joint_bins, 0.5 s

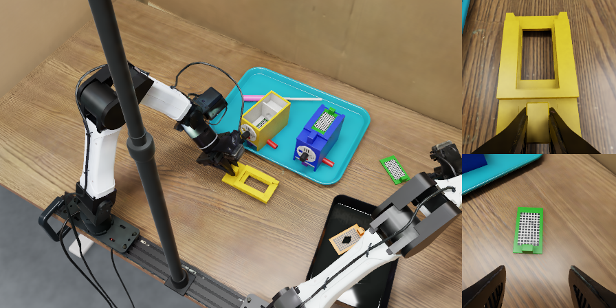R joints -30 140 117 -58 -47 -79, 500 -395 89, 47 57 -68, 79 -61 4, 50. L joints -15 111 54 -20 42 69, 304 51 30, -1 -70 -71, -100 1 1, 16. Camera -259 -285 1067, 48 29 -83, 51 -86 -1

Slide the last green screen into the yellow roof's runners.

128 132 125 134 129 128 142 128 128 128 128 128 128 0
